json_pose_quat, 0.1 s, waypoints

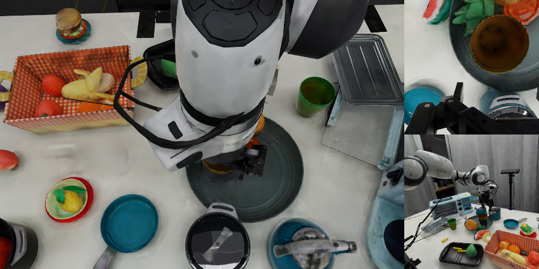R 782 -23 141, -1 0 -100, 25 97 0, 88. Camera 954 -43 617, -45 0 -89, 0 100 -1
{"arm": {"position": [0.782, -0.023, 0.141], "rotation": [0.003, -0.127, -0.992, -0.001], "gripper": 0.088}}

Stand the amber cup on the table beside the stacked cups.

{"arm": {"position": [0.774, -0.021, 0.125], "rotation": [0.000, -0.129, -0.992, -0.001], "gripper": 0.087}}
